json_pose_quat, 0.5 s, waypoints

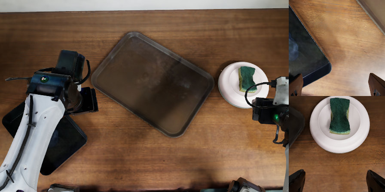R 269 -343 178, 58 -5 -81, -8 -100 0, 70. L 266 212 187, 15 3 -99, 19 -98 0, 75. Camera 17 33 921, 36 -2 -93, -2 -100 1
{"right": {"position": [0.269, -0.343, 0.178], "rotation": [0.012, 0.951, -0.037, 0.307], "gripper": 0.070}, "left": {"position": [0.266, 0.212, 0.187], "rotation": [0.008, -0.993, -0.093, -0.077], "gripper": 0.075}}

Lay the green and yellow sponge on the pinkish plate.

{"done": true}
